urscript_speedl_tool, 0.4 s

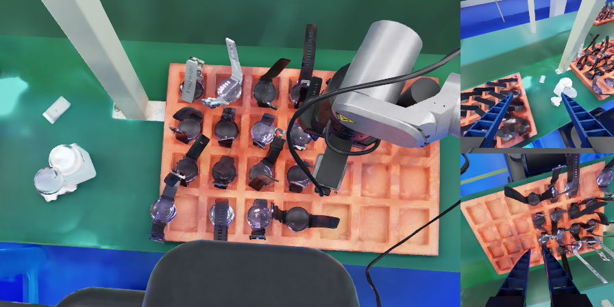R 155 975 202, -6 100 -6, -95 -4 29, 26. L -424 909 145, 33 60 73, 90 2 -43, 102. Camera 1142, 0 98 18, 100 0 0

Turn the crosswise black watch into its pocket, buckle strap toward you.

speedl(in_tool([0.100, -0.061, 0.013, -0.21, 0.12, -0.06]), a=5) # right
rq_move(191) # right
speedl(in_tool([0.000, 0.000, 0.000, 0.00, 0.00, 0.00]), a=5) # left
rq_move(0) # left
